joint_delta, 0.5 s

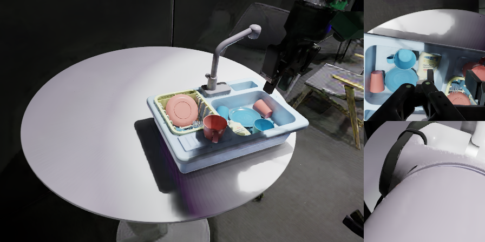R joints 8 1 -8 -124 10 129 1, 545 28 247, 5 12 -99, 11 99 13, 48. Camera 333 475 521, 57 -50 -65, -62 -78 6

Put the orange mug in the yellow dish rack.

R531631525608522512597493
